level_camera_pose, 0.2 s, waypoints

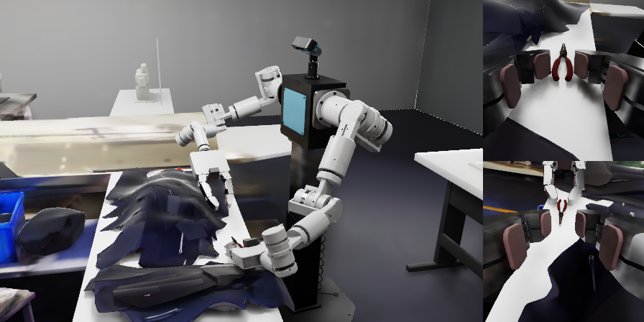R -78 770 1574, 29 53 -79, -94 0 -35, 46. L -8 854 1412, -31 36 88, 94 -1 33, 30. Camera 879, 0 34 94, 100 0 0
R481692644529553421406500465046 L498714603469536588594499533030

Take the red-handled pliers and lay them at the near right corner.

R480692643529553420406499465045 L496708606469538587594500533030
